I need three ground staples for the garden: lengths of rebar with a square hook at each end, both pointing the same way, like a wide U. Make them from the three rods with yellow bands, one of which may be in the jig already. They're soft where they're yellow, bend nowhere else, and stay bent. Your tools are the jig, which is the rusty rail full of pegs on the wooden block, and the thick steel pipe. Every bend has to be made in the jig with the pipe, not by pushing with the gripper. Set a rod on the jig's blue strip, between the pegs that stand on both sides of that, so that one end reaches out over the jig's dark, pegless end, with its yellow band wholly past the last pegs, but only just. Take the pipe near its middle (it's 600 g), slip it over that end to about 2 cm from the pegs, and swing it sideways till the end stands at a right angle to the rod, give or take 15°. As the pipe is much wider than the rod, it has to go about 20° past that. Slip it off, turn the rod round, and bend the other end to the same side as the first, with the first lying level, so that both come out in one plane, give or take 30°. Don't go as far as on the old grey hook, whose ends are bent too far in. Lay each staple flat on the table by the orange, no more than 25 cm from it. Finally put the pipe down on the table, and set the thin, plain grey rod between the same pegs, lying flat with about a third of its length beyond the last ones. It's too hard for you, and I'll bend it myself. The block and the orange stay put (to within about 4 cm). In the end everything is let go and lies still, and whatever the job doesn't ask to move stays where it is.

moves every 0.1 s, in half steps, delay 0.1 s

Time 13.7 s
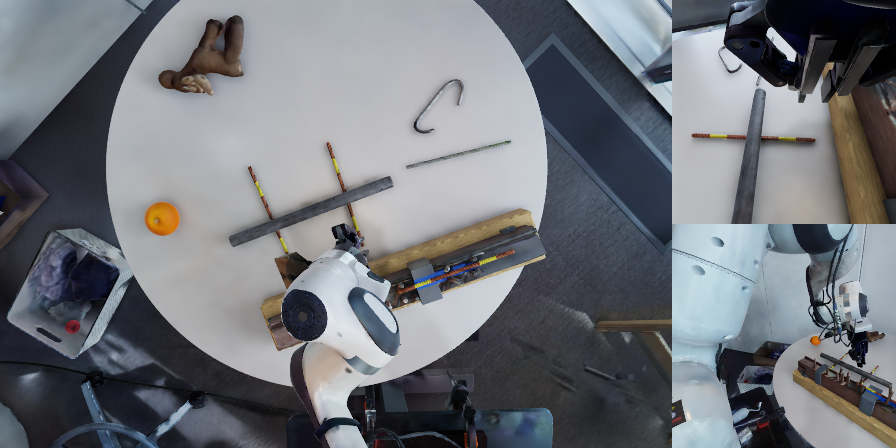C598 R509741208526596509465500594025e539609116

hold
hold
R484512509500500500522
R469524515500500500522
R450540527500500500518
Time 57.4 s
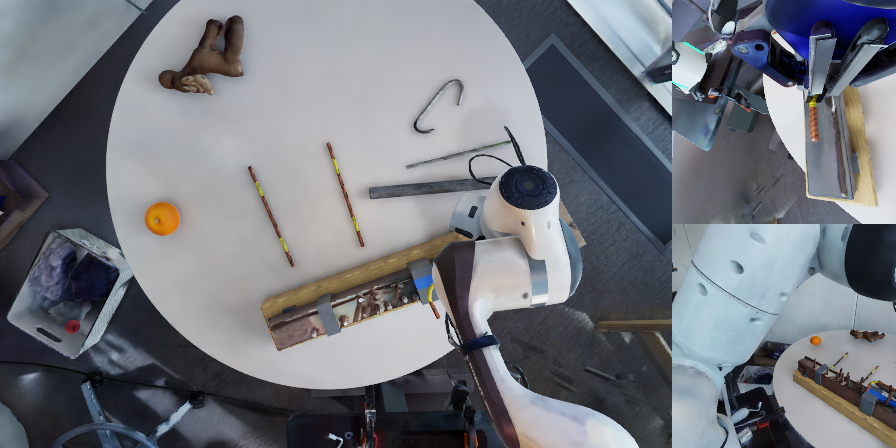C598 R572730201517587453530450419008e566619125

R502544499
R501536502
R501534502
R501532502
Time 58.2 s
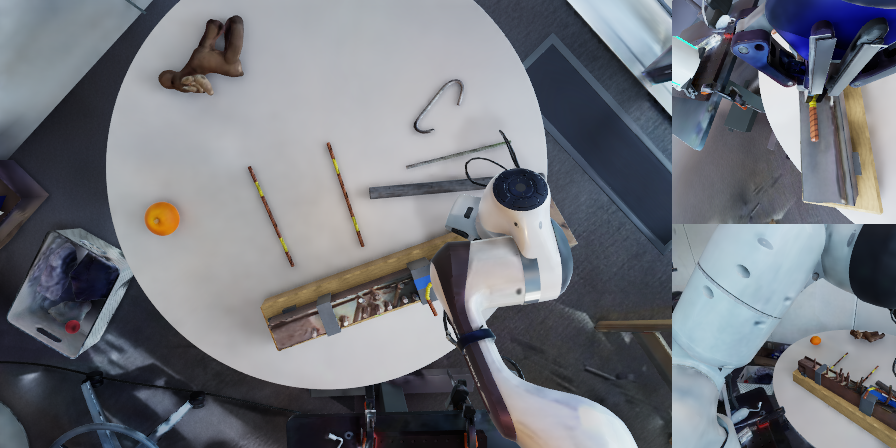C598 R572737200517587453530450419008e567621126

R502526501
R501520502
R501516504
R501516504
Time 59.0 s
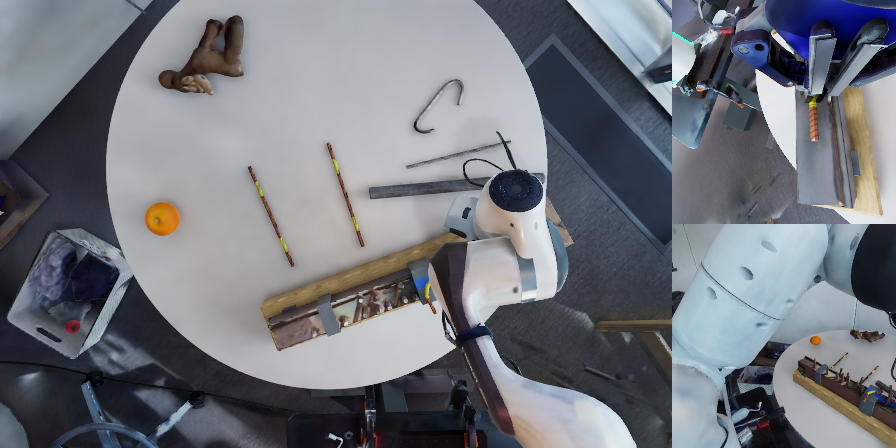C598 R572740200517587454530451418008e567622127

hold
hold
hold
R500498500500500500514
R500498500500500500513
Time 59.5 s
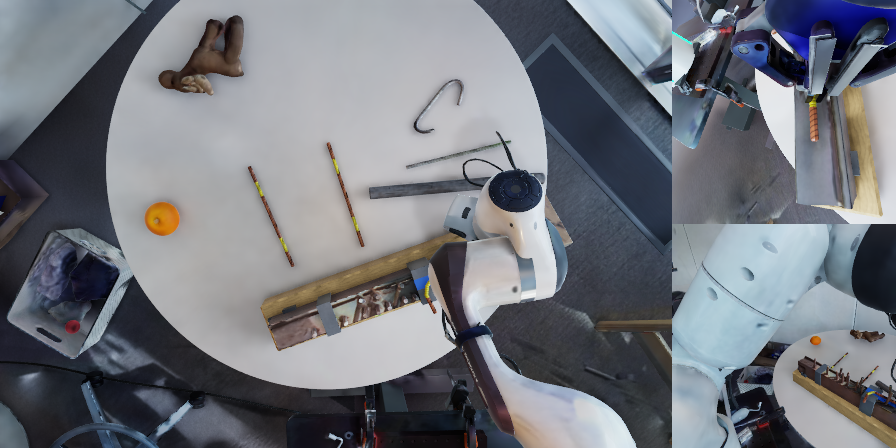C598 R572740200517587454530451418013e567622127

R500498500500500500512
hold
hold
hold
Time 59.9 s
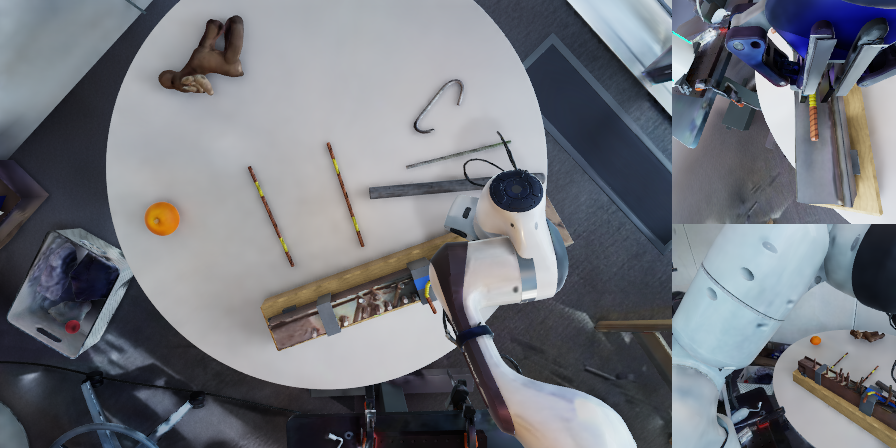C598 R572740201517587455530451418021e567622127

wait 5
R496480509
R491464519
R459452545
R430446566
R395458591507504502500
R371478607514510506500
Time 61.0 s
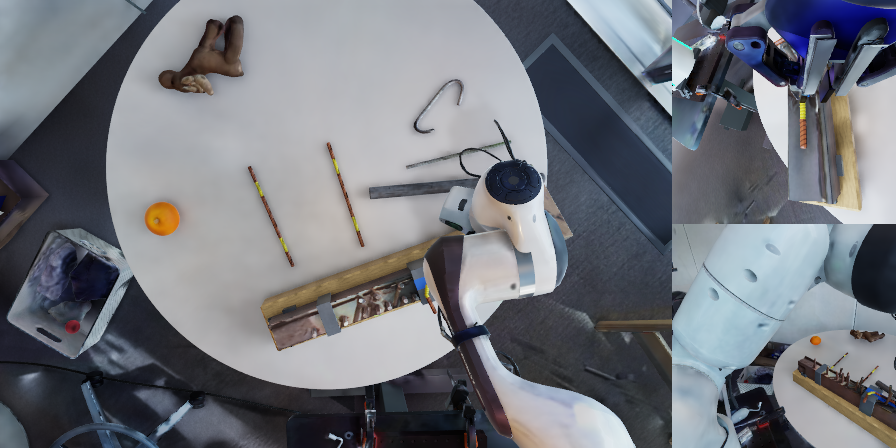C598 R565732208518589457530454417021e565623128

R361500610534520515500
R363510609548528521500
R374514604552528522500
R385512590549526519500
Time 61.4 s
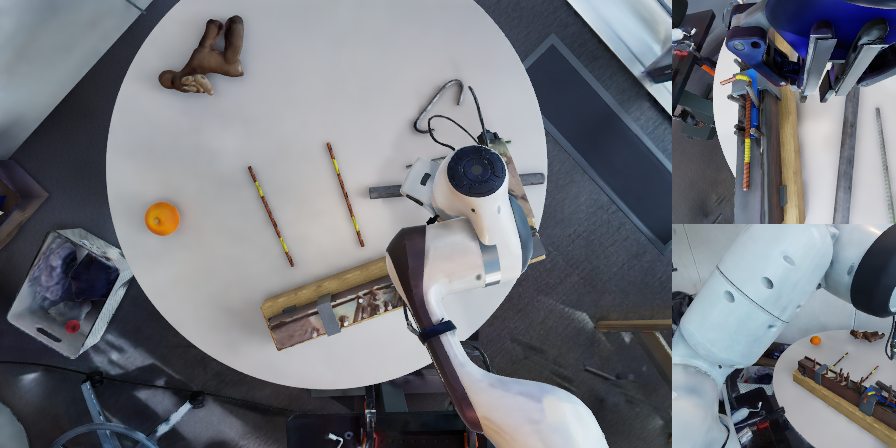C598 R545732227508597478524477406021e560625130

R399510567537522512500
R409508552529518508500
R429506535521512506500
R447506526514510504500
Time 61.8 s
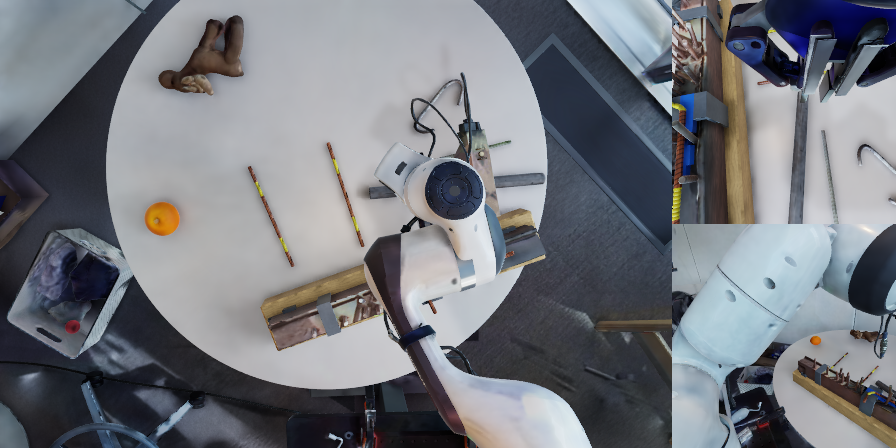C598 R531732238501600497516496401021e558625131

R473508514507506502500
R489508505
R496510501
R496510501
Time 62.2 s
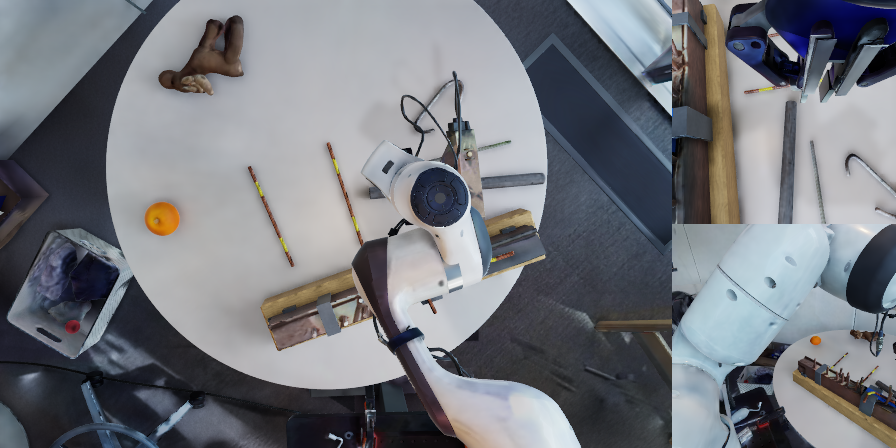C598 R528732239500600500514500401021e557625131

R498510499
R498510499
R498510499
R496508499
R496504499
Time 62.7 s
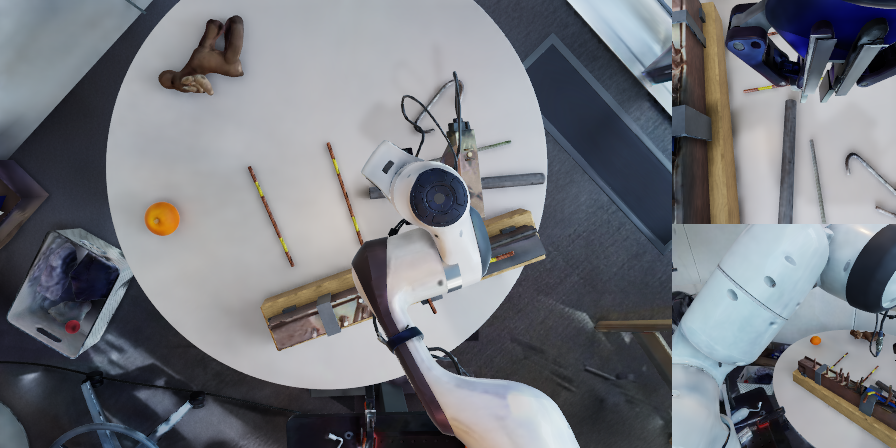C598 R528733239501600500513500401021e556625131

R496502499
hold
hold
hold
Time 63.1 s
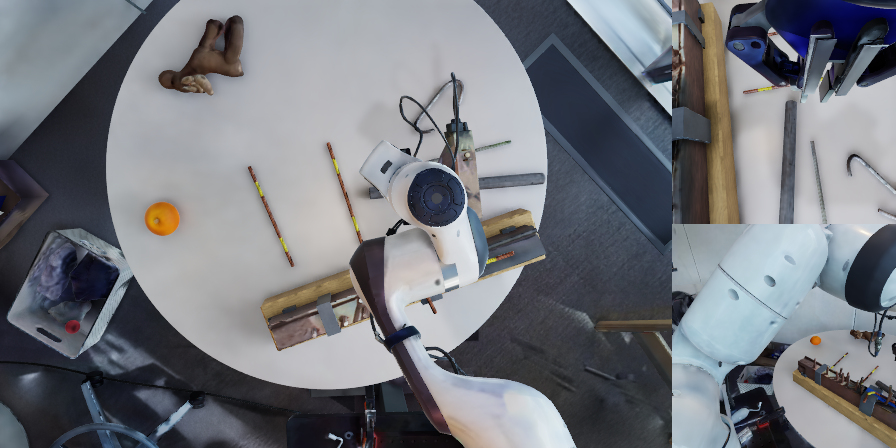C598 R527734239500600500513500401021e556626131

hold
R515512500501500498526
R531524499501500496526
R551542496500502494522
R565556493502502491513
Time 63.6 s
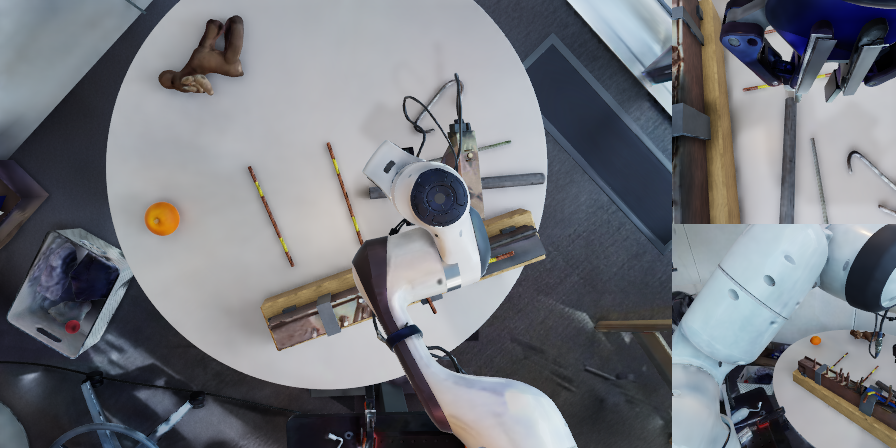C598 R530736239501600500512500401043e556626131

R569560494501500489500
R573562493502500487500
R576562495502498487500
R576560495502500487500
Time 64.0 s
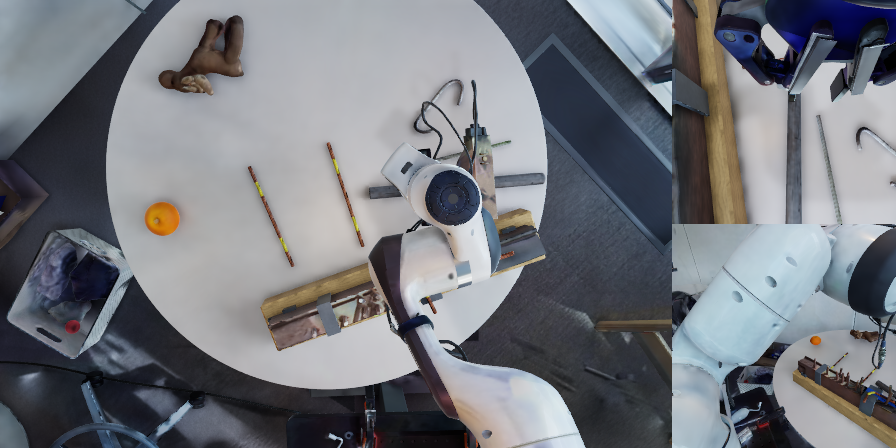C598 R540745238506600500510499401046e558628132

R576562495502500487500
R577562494502500487500
R573562493502500487500
R571564494501502489500
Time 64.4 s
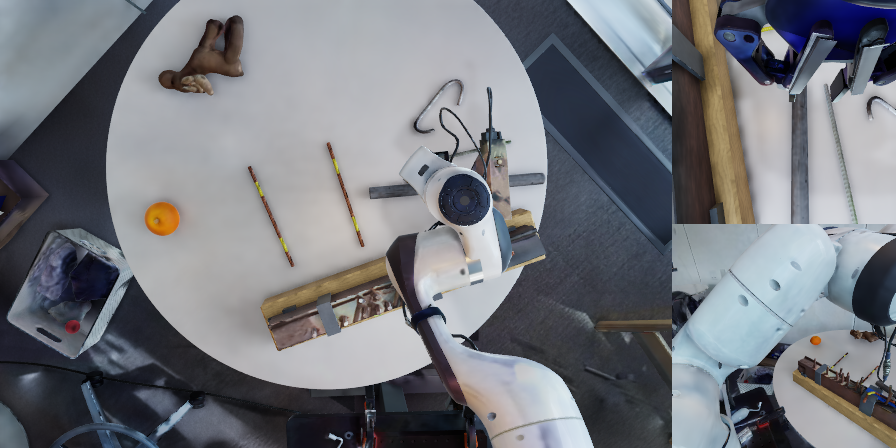C598 R552754237512599500509499400046e560631134

R565562493501502489500
R557558496501500489500
R539542499502500491500
R521538502503500495500
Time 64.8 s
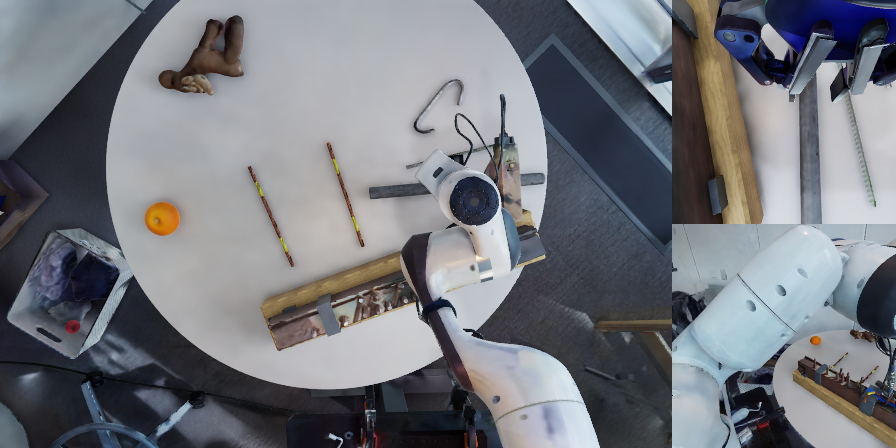C598 R561764236516599500508499400046e561635135

R512534505
R508534506
R508530506
R507526508
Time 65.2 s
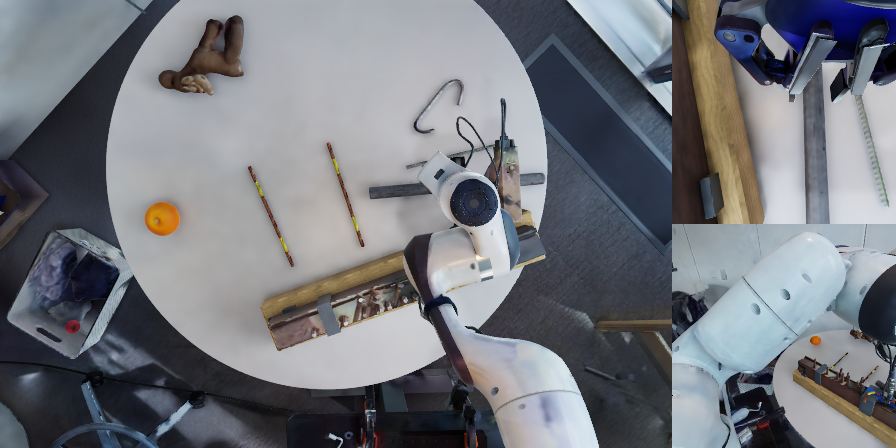C598 R561768235516599500508499400046e562637136

R507524510
R506522513
R506522513
R506524513
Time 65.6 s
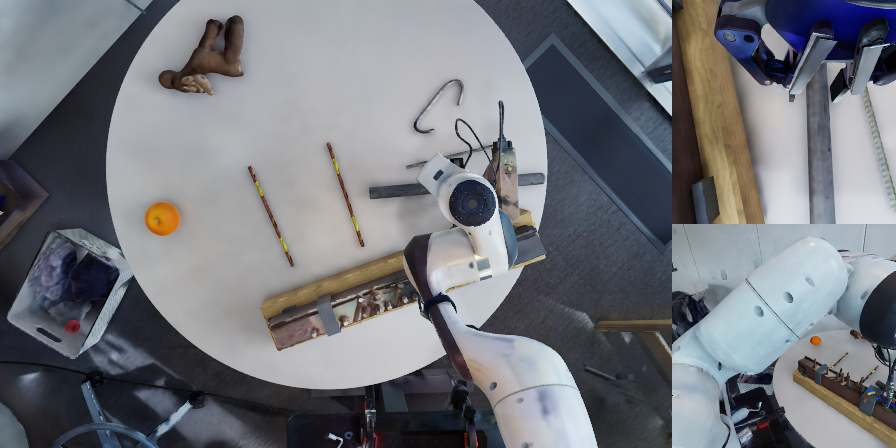C598 R561771235516599500508499400046e562639137

R506522513
R506516513
R506510513
R506506513
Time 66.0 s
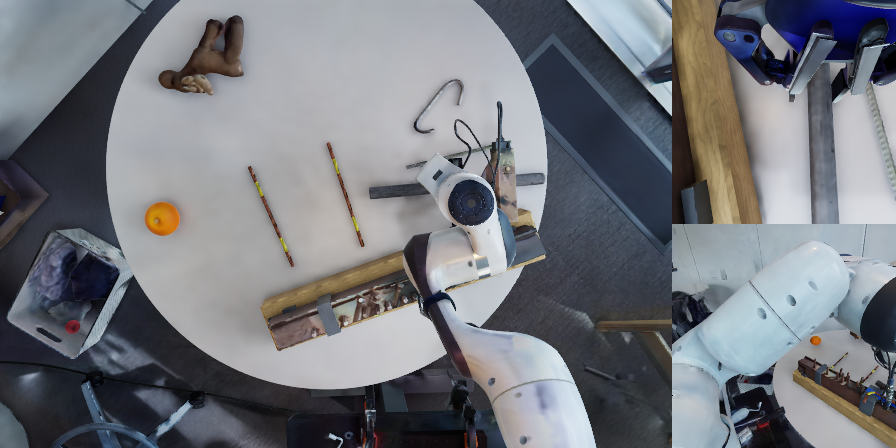C598 R562773235516599500508499400046e562641138

R506504513
R503504512
R500504506
R497502503
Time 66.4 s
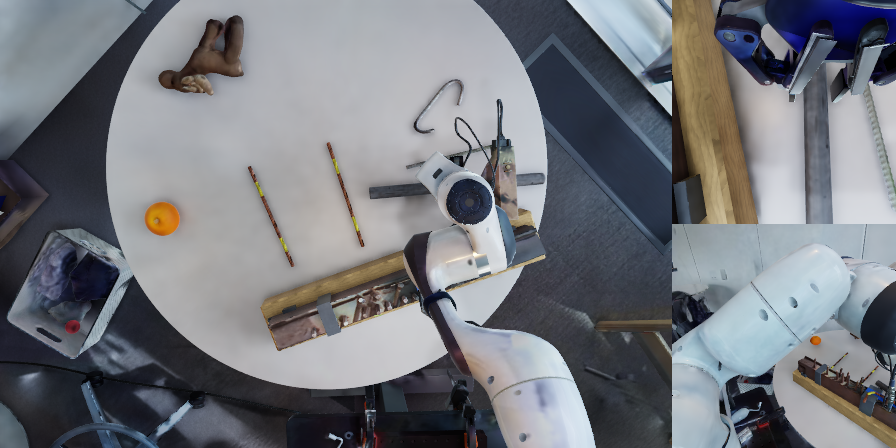C598 R563773236518598502508500400046e562642138

hold
hold
R499498496
R503498495
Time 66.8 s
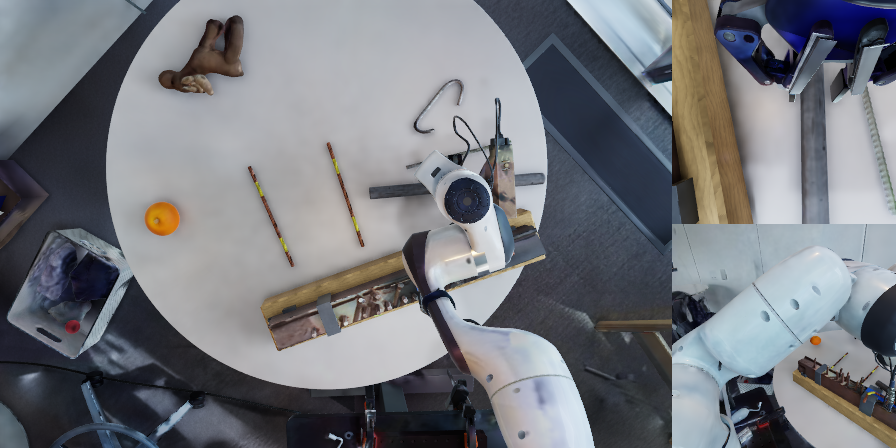C598 R562773237517598502508501400046e562643138

R503498495
R503498495
R501498496
hold
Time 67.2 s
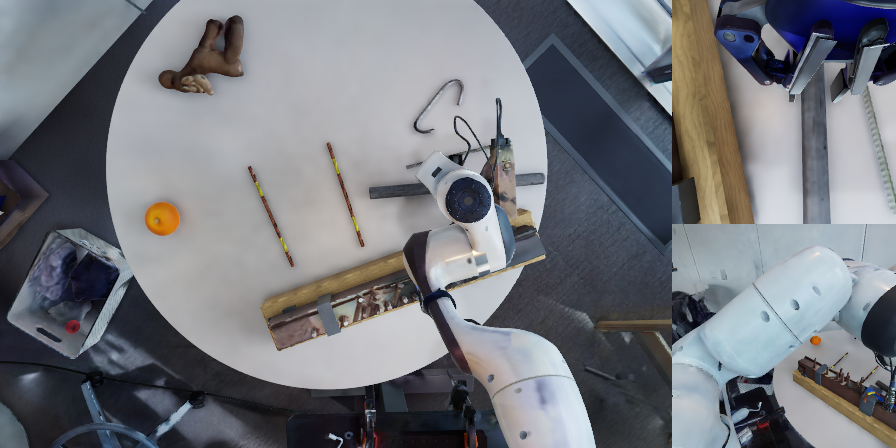C598 R562774237517599501508500400046e562643138

hold
hold
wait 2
R502498499499498498460
R502498499499498498460
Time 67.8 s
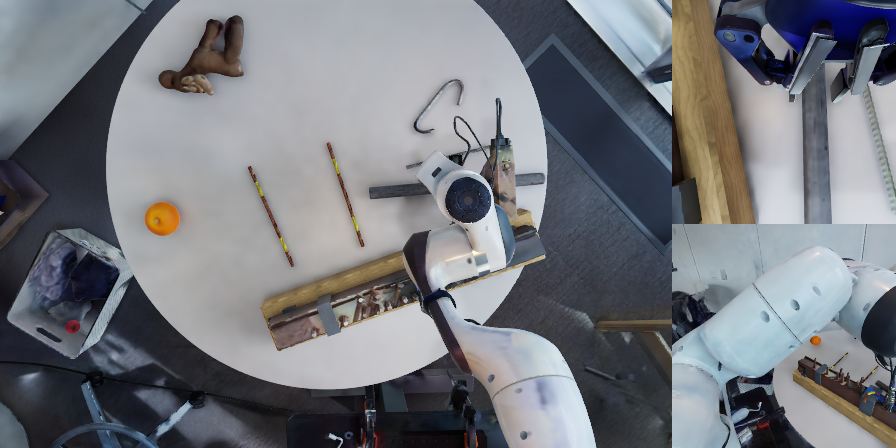C598 R562774236517598501508500400038e562643138

R500498500500500500460
R500498500500500500468
R500498500500500500473
R500498500500500500473
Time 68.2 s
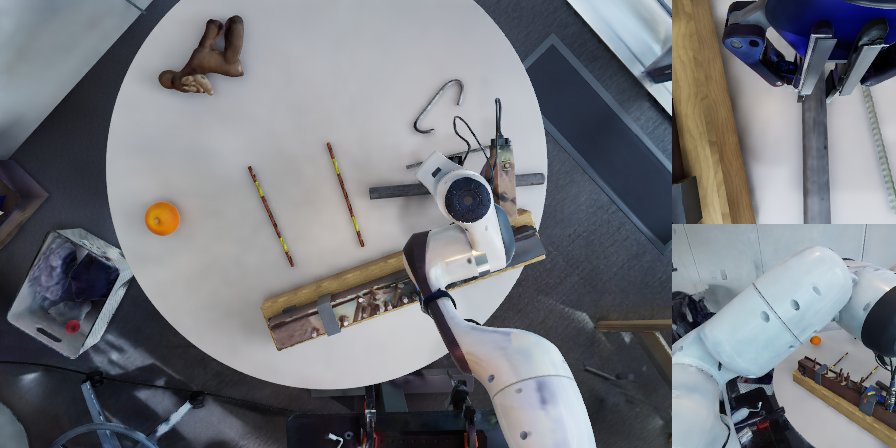C598 R562773236517598501508500400028e563642138

R500498500500500500473
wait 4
R502478499
R502456499
R518418497
R534382494
R563362488
R585358477
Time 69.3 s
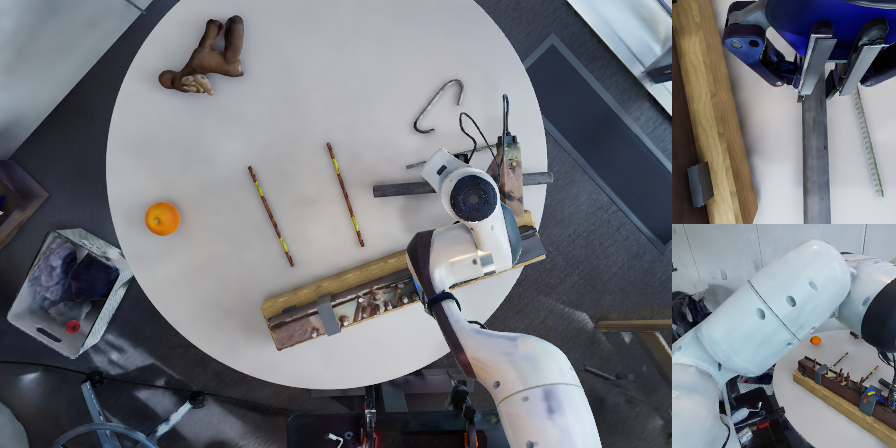C598 R568761238519598502507500400028e565636135

R601366468
R606374463
R605386461499494504490
R604392463499492504490
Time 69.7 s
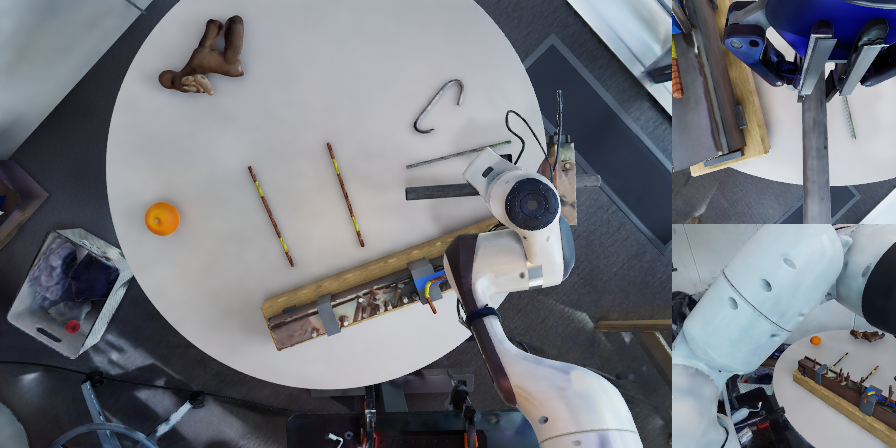C598 R587745236520598501508500400028e571626129

R594410466499490504490
R585426469499490504490
R576438474499488504490
R546456480499490504490
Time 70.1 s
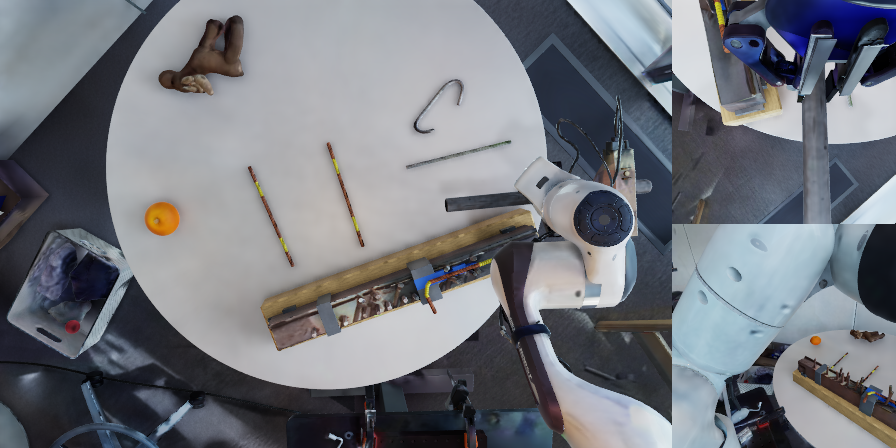C598 R601737233520598501511499401028e576622125

R547462482500488506490
R555466482502486506490
R570464484502484506490
R556466486501488504490
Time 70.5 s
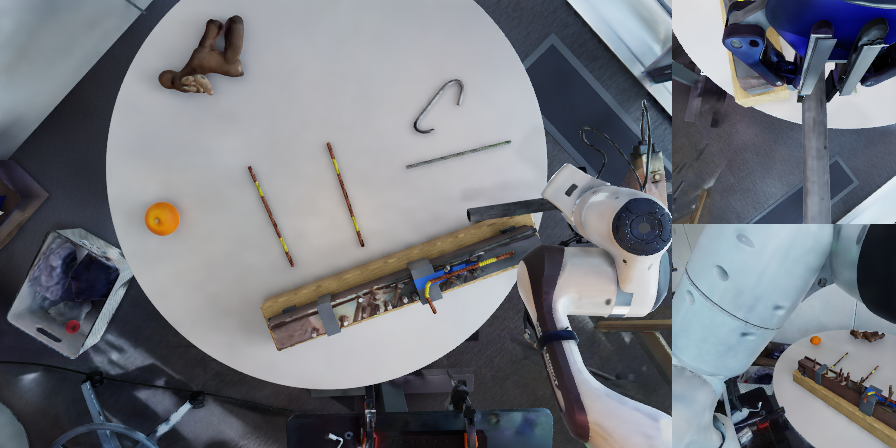C598 R611735230519598501516498401028e580621122

R561466488503486503490
R563464494504484505490
R574464495504482505490
R556466500506486505490
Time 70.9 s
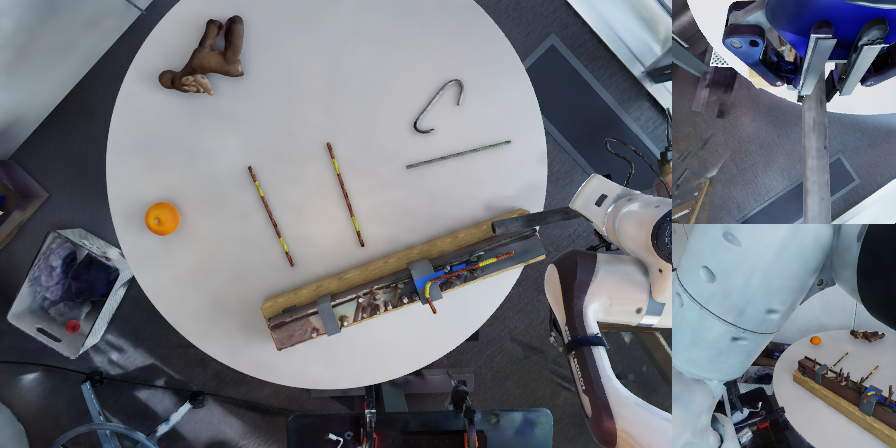C598 R623733227519598501523497403028e584620120

R563466502506486505490
R566466504506484505490
R576466505506482505490
R559470508506486505490
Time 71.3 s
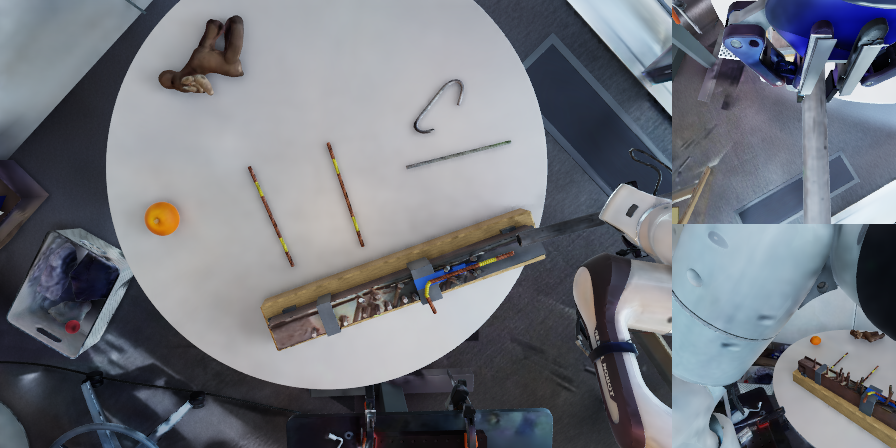C598 R634730225518598502529497404028e588620118

R543496506506488505490
R527518507506488505490
R514522511506490505490
R500528515507492504490
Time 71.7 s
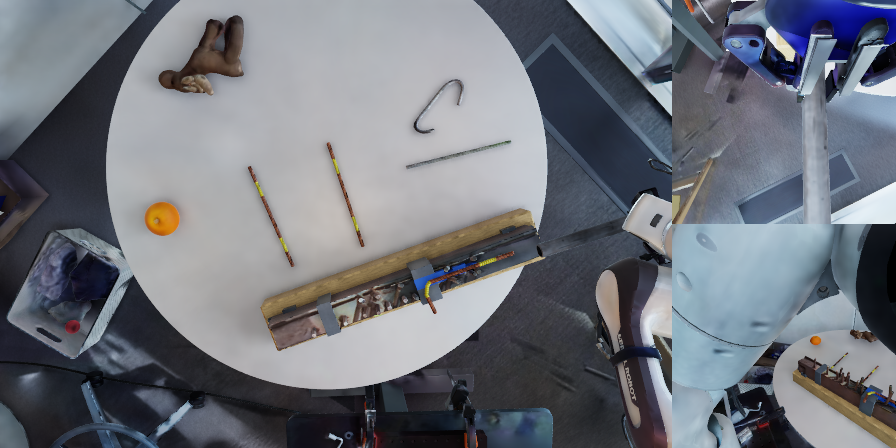C598 R639733222517598502532496406028e590621117

R492524515507494504490
R487520514509496502490
R487514512509496502490
R491506511508496500490
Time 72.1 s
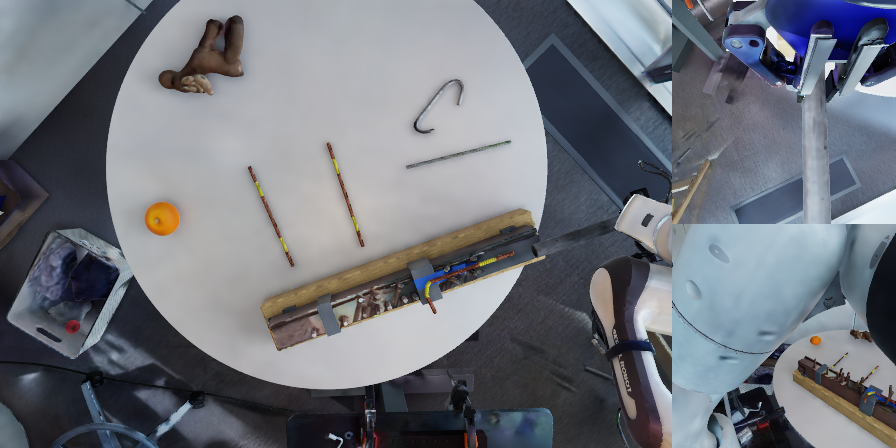C598 R637738222516599502533497406028e591623118

R491502511508498500490
R491500511508498500490
R488502510506498498490
R488502508506498498490
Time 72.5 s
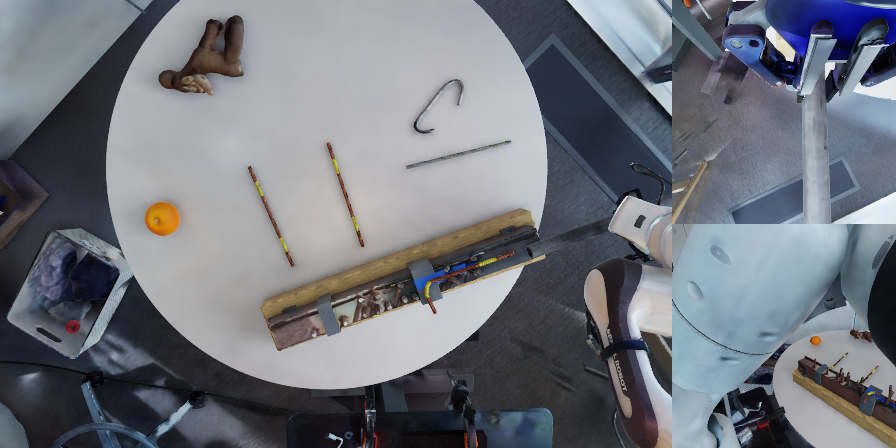C598 R636740222515599503534497406028e591623118

R488502510508498498490
R493498512508500498490
R498492513508500498490
R500490513508500498490
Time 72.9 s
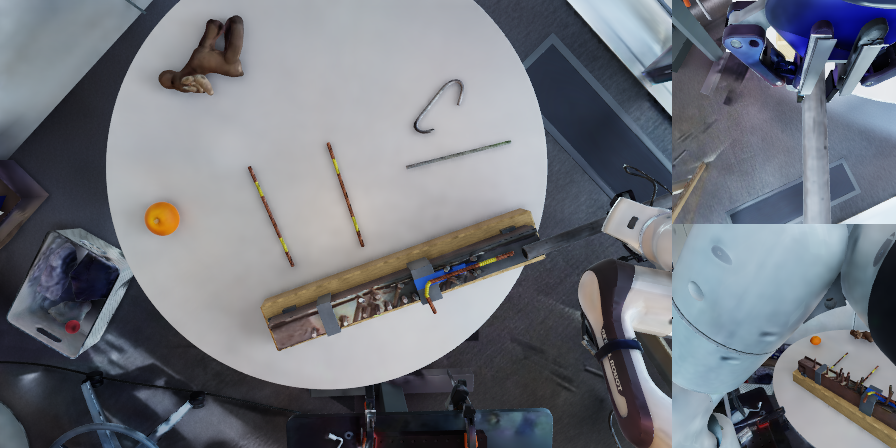C598 R634741221515599502535497406028e591623118

R502488514508500498490
R501488512508500498490
R500490508505502496490
R501492504
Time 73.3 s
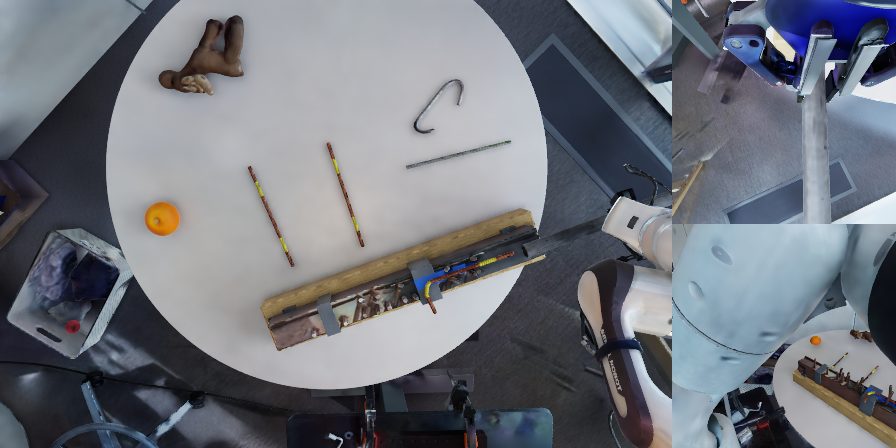C598 R634741223515599505535499406028e591623118

R500492500
R499492498
R499494496
R499494496
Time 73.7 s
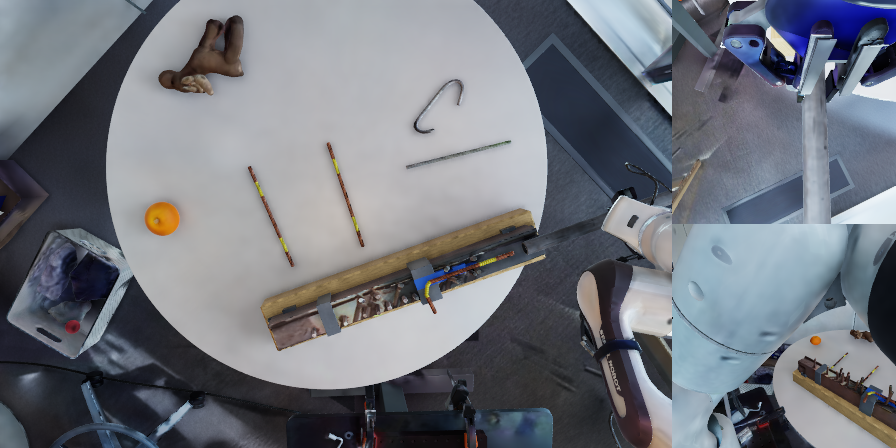C598 R634740224516599506534500406028e591623118

R499496496
hold
hold
hold
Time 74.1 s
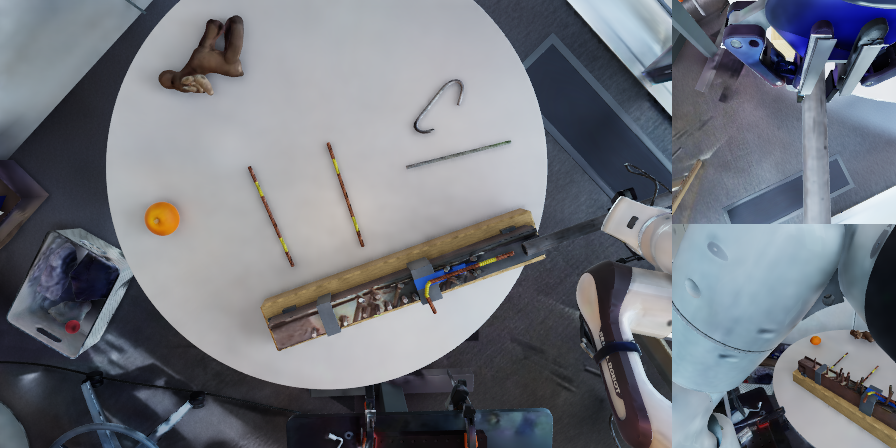C598 R634740223516598506534500406028e591622118

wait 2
R495508497
R488518495
R476516490
R469514488
R460506485
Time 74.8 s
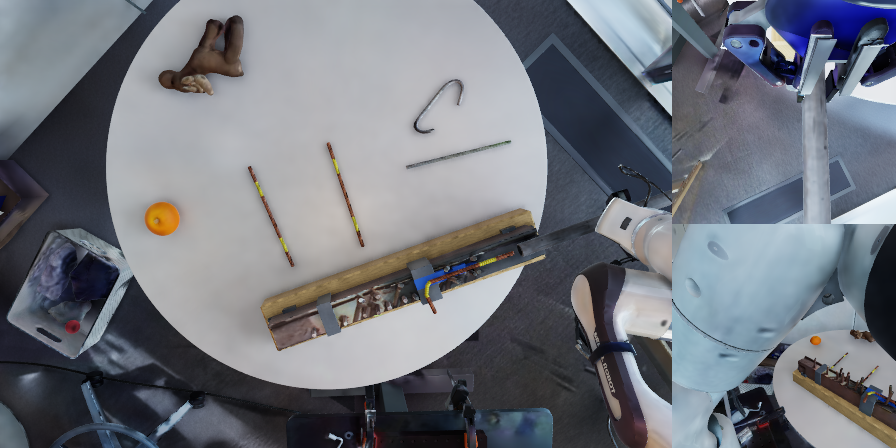C598 R631742222516599505534499406028e590622118

R453498481
R448494478
R445492477
R450492471
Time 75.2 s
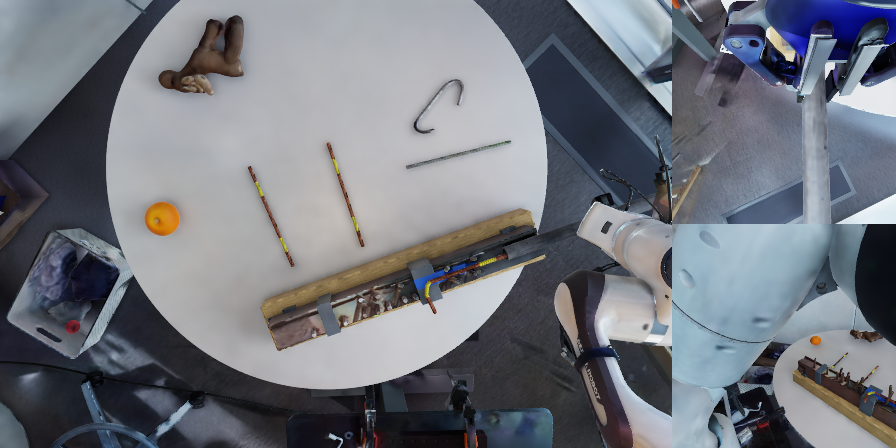C598 R624743220516599505534499406028e588619117

R453492468500504500490
R477492457500516500490
R496492449502526499490
R510494443502532499490
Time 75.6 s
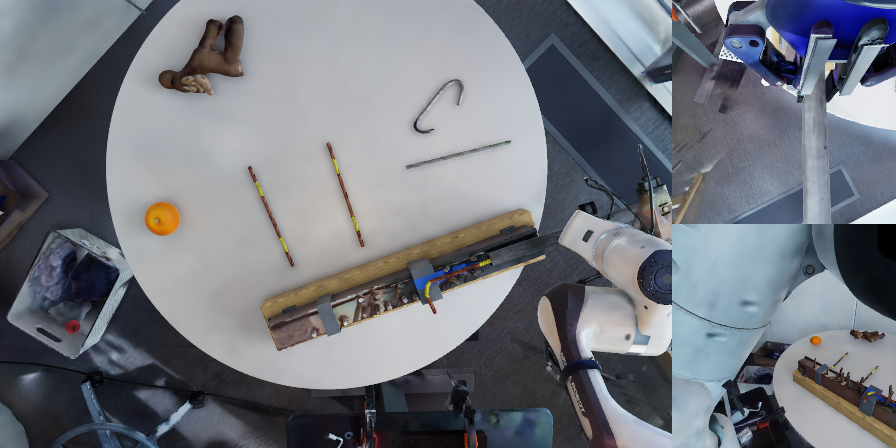C598 R618743214517599504526499404028e585614114

R515494439502534499490
R512494440502536499490
R506492442502536501490
R501492441501536502490
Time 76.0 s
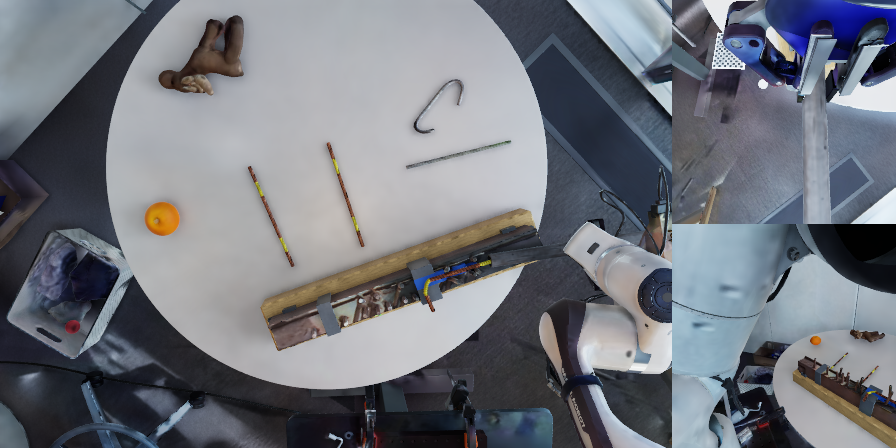C598 R621743206518598501511499401028e584611112

R498492438501536502490
R495494439501538504490
R493492440503538503490
R488492439503538503490
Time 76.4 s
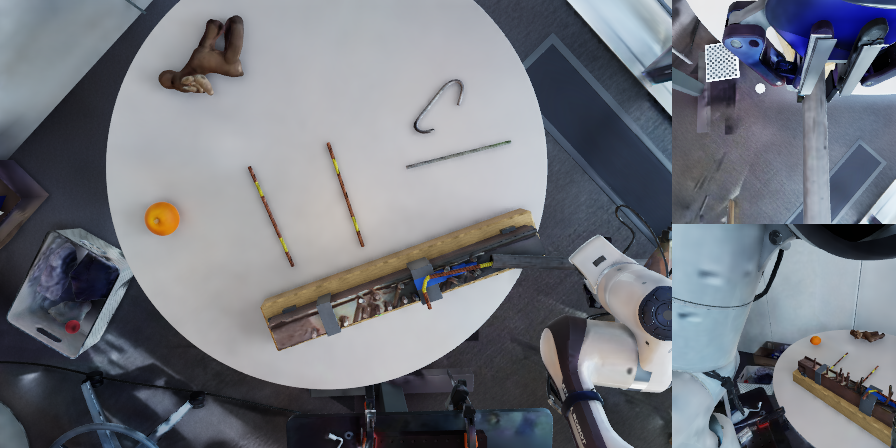C598 R622743197518598498492499400028e582607108

R488492437501538502490
R483492436501538502490
R481492437501538502490
R478492440503540503490
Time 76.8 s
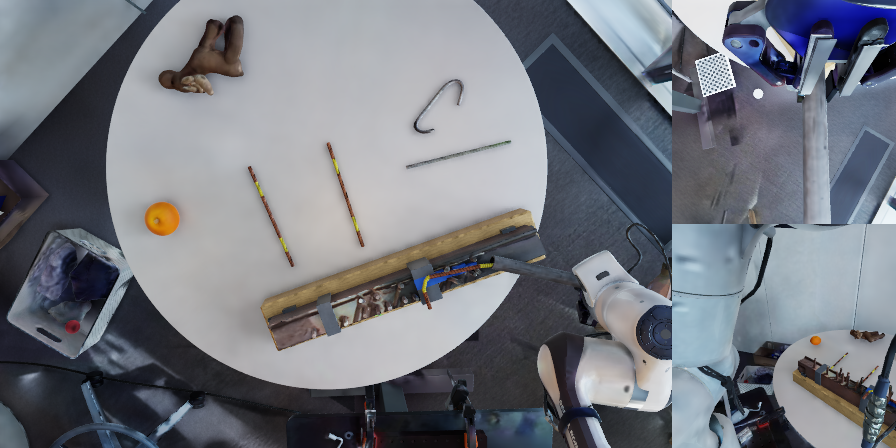C598 R620742186518598494471499404028e579603104

R476492440503540503490
R472492441503540503490
R471492444503540503490
R470490446502540501490
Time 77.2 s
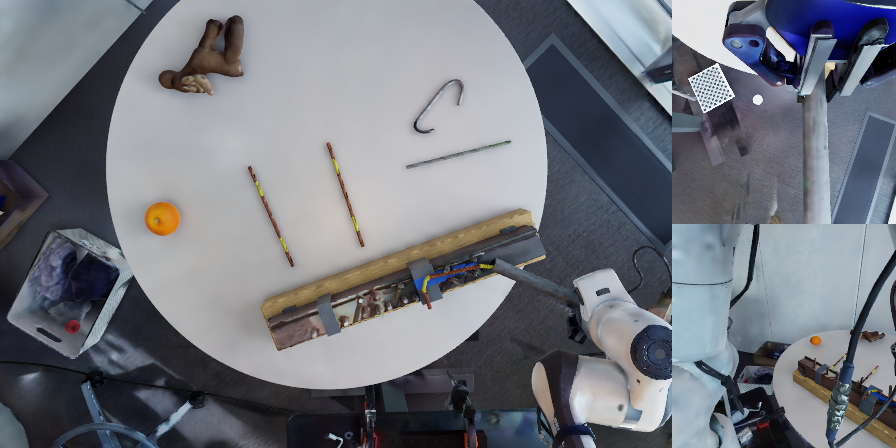C598 R617743176516598491454499411028e576600101

R466490449502540501490
R464490450502540501490
R463488452503540503490
R462488455503540503490
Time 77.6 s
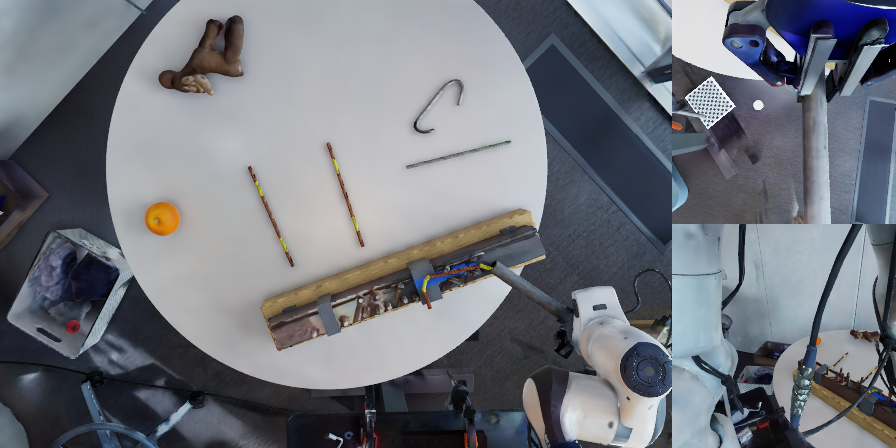C598 R612743168514598487438499422028e573597097

R460488457502540501490
R457488460504540501490
R456488463504540501490
R452488464504542501490
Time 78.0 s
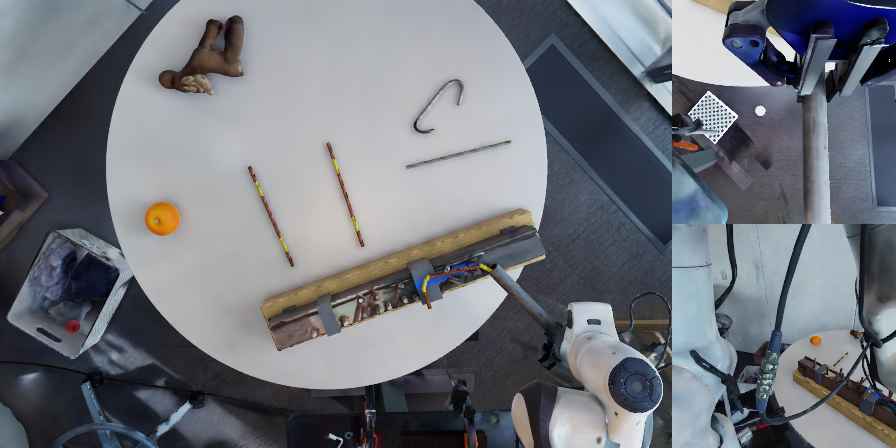C598 R607743161512598485426499433028e571594094

R451486467502542501490
R449486469502542501490
R447486470502540501490
R444486473502540501490
